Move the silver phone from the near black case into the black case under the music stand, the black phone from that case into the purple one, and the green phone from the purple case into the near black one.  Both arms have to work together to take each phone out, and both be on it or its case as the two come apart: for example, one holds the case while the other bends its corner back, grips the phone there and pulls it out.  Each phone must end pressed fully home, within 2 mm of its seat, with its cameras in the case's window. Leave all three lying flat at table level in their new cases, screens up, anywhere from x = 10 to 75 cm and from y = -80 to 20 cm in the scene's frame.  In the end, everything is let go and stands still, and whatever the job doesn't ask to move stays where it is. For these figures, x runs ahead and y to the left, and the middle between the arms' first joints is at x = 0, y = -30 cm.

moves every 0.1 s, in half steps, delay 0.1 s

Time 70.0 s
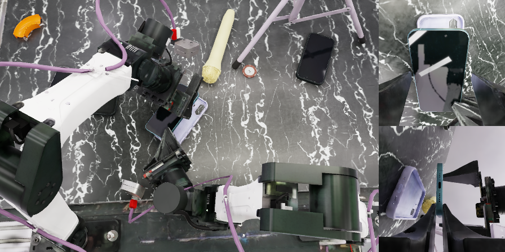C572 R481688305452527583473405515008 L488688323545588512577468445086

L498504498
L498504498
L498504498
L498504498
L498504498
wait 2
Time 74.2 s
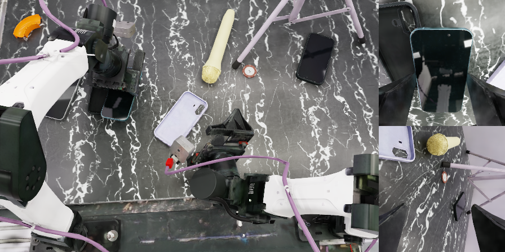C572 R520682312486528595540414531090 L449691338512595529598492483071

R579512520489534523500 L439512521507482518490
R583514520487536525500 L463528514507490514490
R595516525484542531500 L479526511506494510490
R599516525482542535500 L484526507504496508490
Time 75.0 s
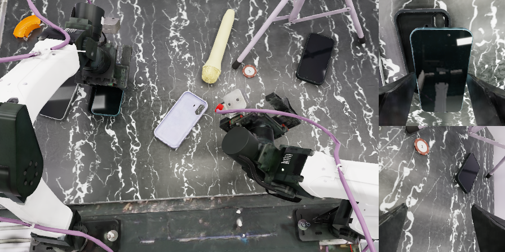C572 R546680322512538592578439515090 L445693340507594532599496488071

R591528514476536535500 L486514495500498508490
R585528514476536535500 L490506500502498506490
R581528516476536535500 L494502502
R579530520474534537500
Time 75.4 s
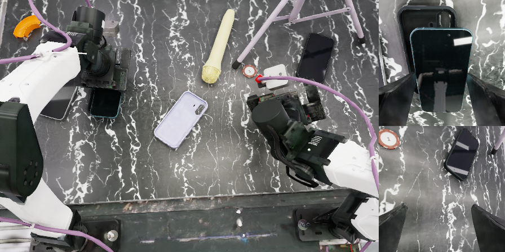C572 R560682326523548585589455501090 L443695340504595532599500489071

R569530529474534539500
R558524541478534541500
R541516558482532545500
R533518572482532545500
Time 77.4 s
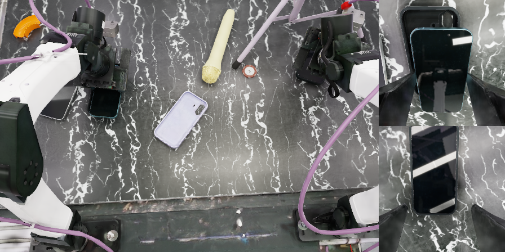C572 R580691352526575560593498463090 L443695340503594533599500490071

R500504508496504506500
R500504506496504504500
R502504508496504504500
R502504508496504504500
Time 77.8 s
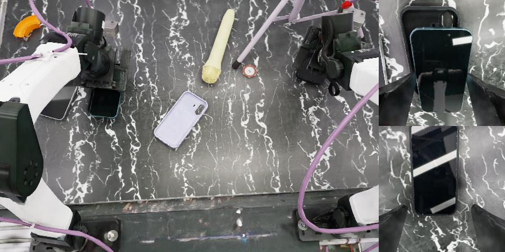C572 R580691352526576560593498463090 L443695340503594533599500490071

R502502506496504504500
hold
hold
hold
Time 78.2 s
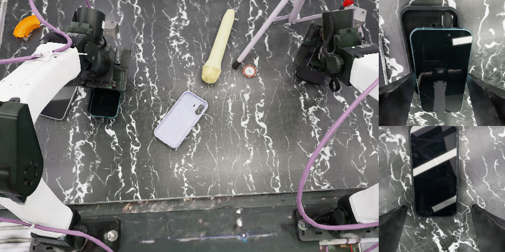C572 R580691353525577558592499461090 L443695340503594533599500490071

hold
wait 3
L494500510500500498490
L487500517500500496490
L485500523500498494490
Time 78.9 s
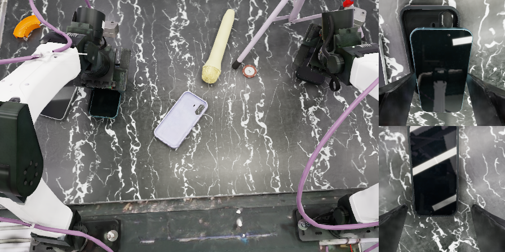C572 R580691353525578558592499461090 L443695340503595532599500490071

L485500529500498492490
L488502531500502492490
L495510528500504494490
L497516522498506496490
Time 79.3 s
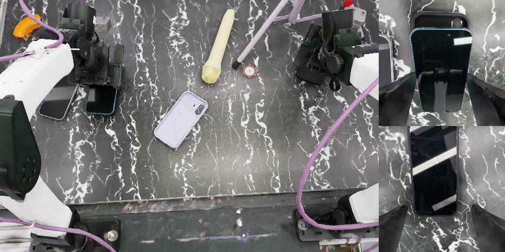C572 R580691353525578558592499461090 L440694342505594533600497493071

L499518518498506498490
L501516518500506498490
L501514518
L501514520
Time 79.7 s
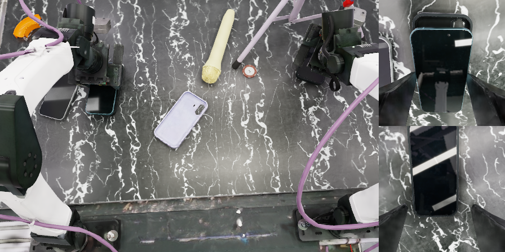C572 R580691353525578558592499461090 L440695342505595532600497493071

L501514520
L501514520
L501512518
L501512518
L501508516
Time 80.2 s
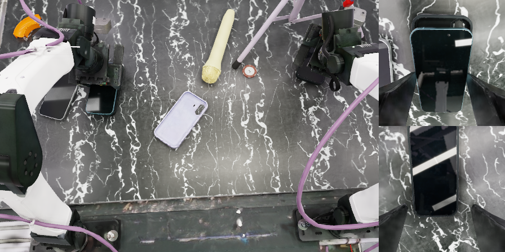C572 R580691353525578558592499461090 L440697343506595532600497492071

L501502514
L501494512
L502492510
L502496504
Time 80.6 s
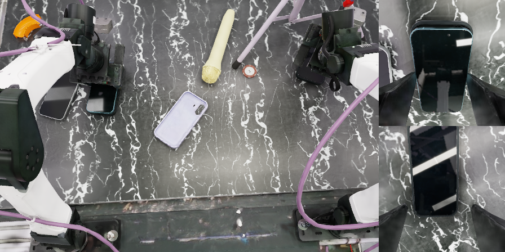C572 R580691353525578558592499461090 L440697345507594533599496490071

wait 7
L498500496
L498500496
L498500494
L498500494
L498500494
L498500494
L498500494
L498500494
L498500494
L498500494
L498502494
L498500496
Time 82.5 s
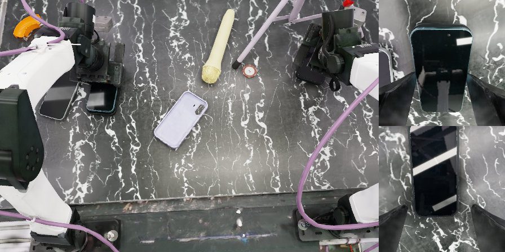C572 R580691353525577558592499461090 L440697344507594532599496490071

hold
hold
hold
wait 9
R499504512 L500498500500500500514
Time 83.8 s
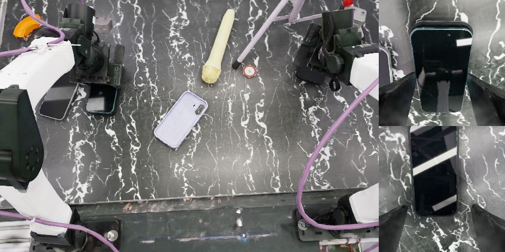C572 R580691353525577558592499461090 L440697344507594532599496491071

R501508524500498500500 L500498500500500500508
R500510534500496500500 L500482502504502504508
R500512538 L500466502508504508500
R499506526 L500472502506502508500
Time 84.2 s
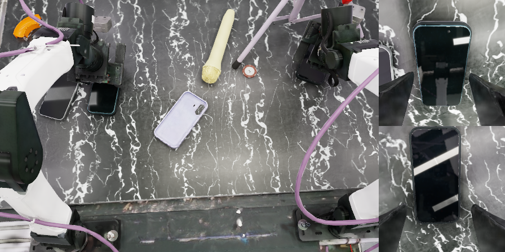C572 R581692357526578558592498461090 L440695344507594534599496490080

R495502516 L500482502504502506500
R496500504 L500498502500502506460
R496500502 L502506502498504504460
R494500502 L502508502498504504471
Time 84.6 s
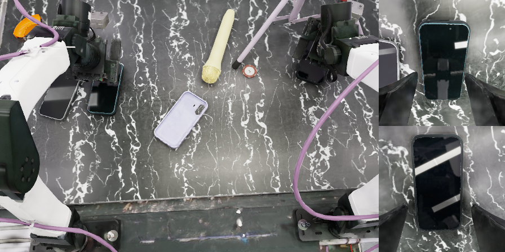C572 R580693359525577558592498462090 L439692344505593536600498491041

R496500502 L502508502
L502508502
L504508502
L502508502
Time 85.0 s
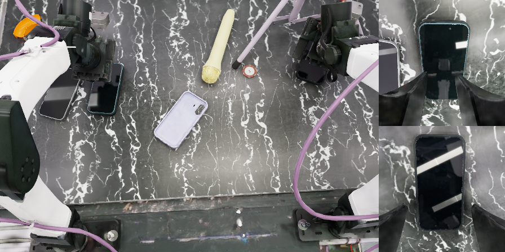C572 R580693359524578558593499463090 L439691345505593537599499489040

L500526500
L498542498
L498544498
R500510500 L498546496
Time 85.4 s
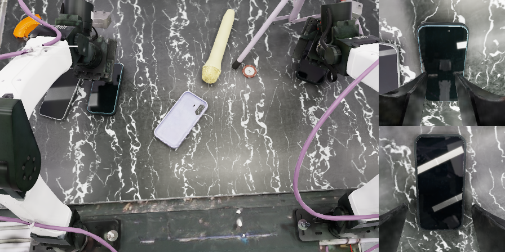C572 R580693359524578558593499463090 L440694345505593536599499489040

R500520500 L498542492
R500524500 L498536494
R500528496 L498536492496498500500
R500530490 L498538494
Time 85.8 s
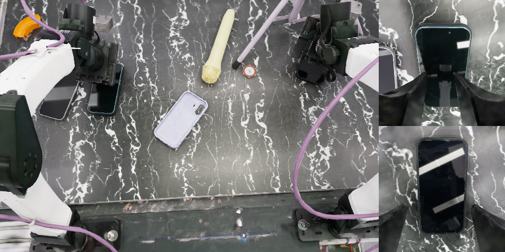C572 R580694361524576560593500463090 L439696345505593536599499489040

R503530488 L498538490
R503534484 L498540490
R503540480494500498500 L499538488
R503542476494500498500 L499542486
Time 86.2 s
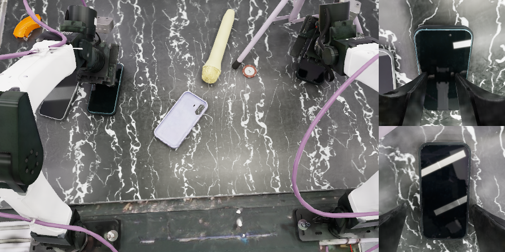C572 R579695362524575561593501463090 L439698345505593536599500489040

R503538474492500498500 L499540486494498500500
R503532476492500498500 L499538486494498500500
R503526478492500498500 L499532488494498500500
R503524478494500498500 L499530488494498500500
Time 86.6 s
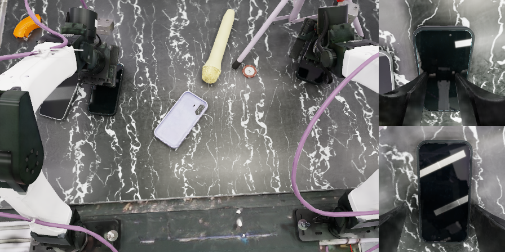C572 R580696362524576561593501463090 L439699345504593537599500489039

R503524476492500498500 L499530488494498500500
R503524476492500498500 L499530488494498500500
R503522478492500498500 L499530488494498500500
R503516484 L499530488494498500500
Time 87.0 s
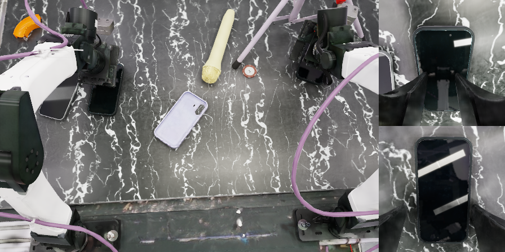C572 R580698360524576560593500463090 L439699345504593537599500489039

R500510490 L499530488494498500500
R500504496 L499530488494498500500
L499530488494498500500
L499530488494498500500
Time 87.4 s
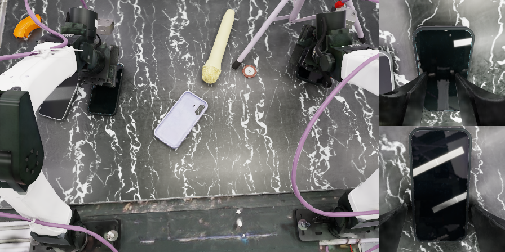C572 R580699359524577559593499463090 L439699345504593537599500489039

L499530488494498500500
R502500500500500500460 L499530488494498500500
R502498500500500500460 L499530488494498500500
R500498500500500500460 L499530488494498500500
R498498500500500500460 L499530488494498500500
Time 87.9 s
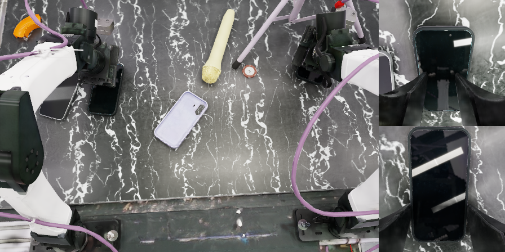C572 R580699359524577559593499463075 L439699345504593537599500489039

R500498500500500500460 L499530488494498500500
R500498500500500500460 L499530488494498500500
R493478478500492500490 L499530488494498500500
R484460457500484500490 L499530488494498500500
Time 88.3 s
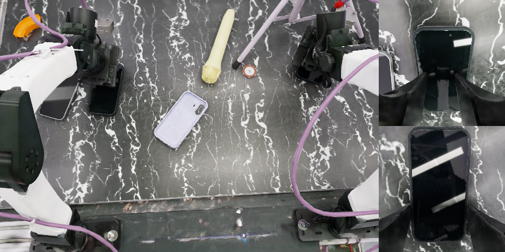C572 R580700359524577559593498463075 L439699345504593537599500489039

R486458455500484502490 L499530488494498500500
R477454441502476502490 L503500484494498498500
R467452442506470504490 L505472482492498496500
R457454430508462504490 L509442480492496494500
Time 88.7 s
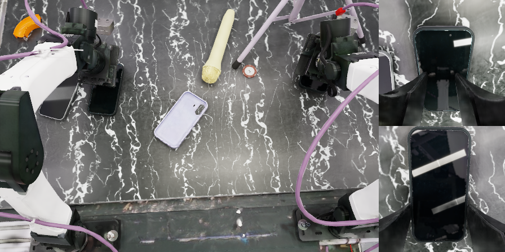C572 R579697347520580557596496472075 L439698344504594535599500489039

R462458450510468504490 L509442480494496494500
R462458458510466506490 L529432473497492484466
R460462460508462510490 L550432456495488472466
R460466454506460510490 L560432453494486468477
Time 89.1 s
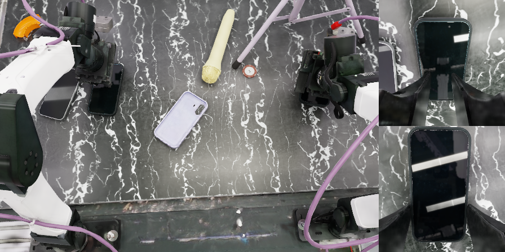C572 R576694339512580559599497484075 L441693342506595532599497490003

R454466454501454514490 L575438448494482460500
R452466460501452516490 L581450440490480453500
R457472472499458516490 L571464445492482458500
R458476468497456518490 L575472438488480455500
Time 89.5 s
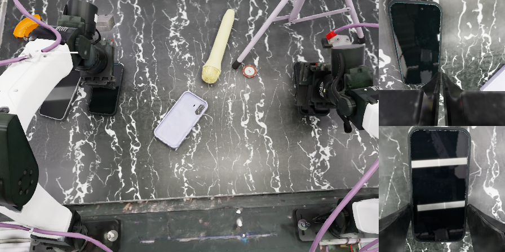C572 R572692331496581559600502503075 L450687336519593531598481497002

R458478466495454520490 L579474434486480453500
R465478472497460518490 L571476443490482457500
R463474472499458520490 L577470446492482454500
R459472470497454522490 L583466450494480452500
